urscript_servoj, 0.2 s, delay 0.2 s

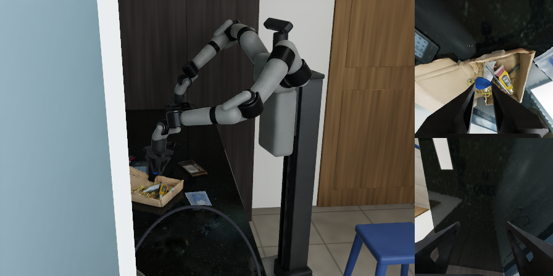R joints -55 96 -74 -119 -4 12 -56, 292 -381 128, -3 0 -100, 100 0 -3, 90. L joints -50 20 -58 -75 -44 -15 -73, 521 37 72, 11 2 -99, -52 85 -4, 31. Camera 935 1691 827, -33 -88 -34, -94 35 0
servoj([-0.9621, 1.6716, -1.2891, -2.0750, -0.0685, 0.2160, -0.9765]) # right
rq_move(1) # right
servoj([-0.8791, 0.3571, -1.0080, -1.3103, -0.7625, -0.2544, -1.2822]) # left
rq_move(168) # left

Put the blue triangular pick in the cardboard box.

rq_move(2) # right
servoj([-0.8578, 0.3894, -0.9398, -1.1385, -0.8984, -0.4113, -1.1124]) # left
rq_move(173) # left
